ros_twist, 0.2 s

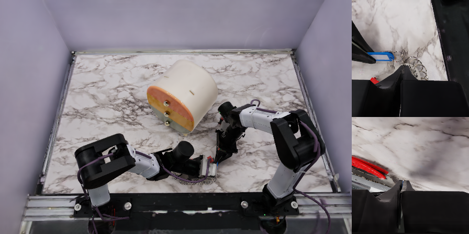R 173 -127 20, -25 36 -90, -16 -93 -33, 3. L 111 -94 36, -9 -90 -43, -98 15 -11, 3. Camera -164 38 965, 49 0 -87, -1 -100 0

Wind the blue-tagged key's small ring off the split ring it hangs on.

right_twist: {linear: {x: -0.004, y: -0.002, z: -0.001}, angular: {x: 0.00, y: 0.00, z: 0.00}}
right_gripper: {position: 0.000}
left_twist: {linear: {x: 0.000, y: 0.000, z: 0.000}, angular: {x: 0.00, y: 0.00, z: 0.00}}
left_gripper: {position: 0.000}
